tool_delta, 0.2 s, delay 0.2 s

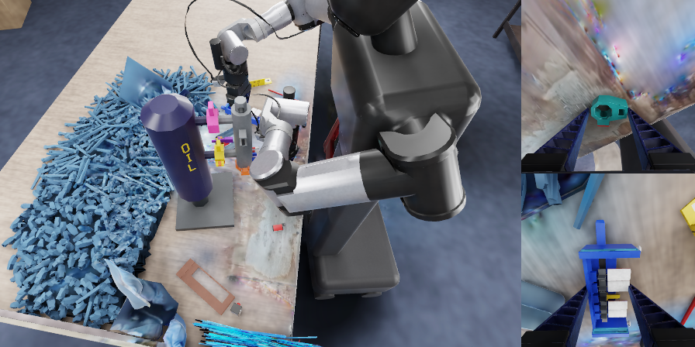R -72 860 848, 0 100 0, 45 0 89, 63. L 76 866 560, -1 100 -1, 73 1 69, 65. Camera 887, 0 85 53, 100 0 0

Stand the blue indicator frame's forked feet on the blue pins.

R500500500500500500459 L464484467493508502478
